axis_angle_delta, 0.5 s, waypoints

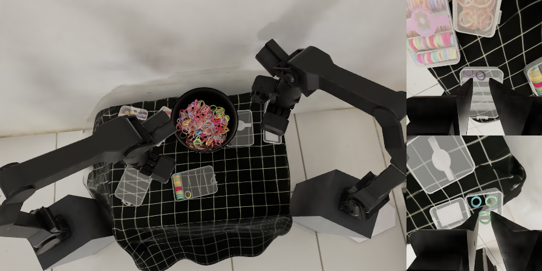R 269 -223 50, -1 0 -100, 89 -46 -1, 14. L 154 160 48, 0 7 -100, -48 -87 -6, 25. Camera -2 6 829, 27 -2 -96, -9 -100 0

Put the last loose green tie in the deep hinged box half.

right position: 0.0 -0.4 -0.9; rotation: -0.69 -0.68 0.26 0.3; gripper: 0.8
left position: -0.1 -0.1 -0.8; rotation: 0.71 0.59 0.39 0.2; gripper: 2.6
